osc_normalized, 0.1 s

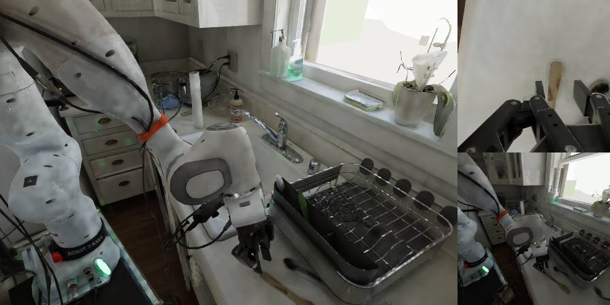R 279 -400 55, 3 -34 -94, 99 12 -1, 38. Camera -14 -593 589, 58 60 -55, 72 -70 0

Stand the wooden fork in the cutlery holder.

[-0.002, -0.004, -0.004, -0.005, 0.004, -0.009, 0.14]
